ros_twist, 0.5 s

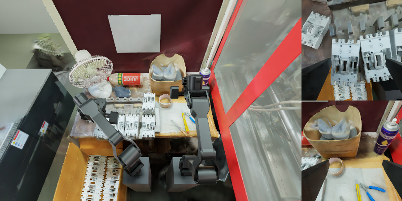R 354 -134 279, 77 1 -64, 1 -100 -1, 86. L 234 308 185, 33 -1 -94, -14 -99 -4, 86. Camera -155 33 978, 53 2 -85, 1 -100 -2

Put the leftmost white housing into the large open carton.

right_twist: {linear: {x: 0.000, y: 0.000, z: 0.000}, angular: {x: 0.00, y: 0.00, z: 0.00}}
right_gripper: {position: 0.086}
left_twist: {linear: {x: -0.039, y: 0.053, z: -0.030}, angular: {x: -0.12, y: 0.06, z: -0.04}}
left_gripper: {position: 0.086}
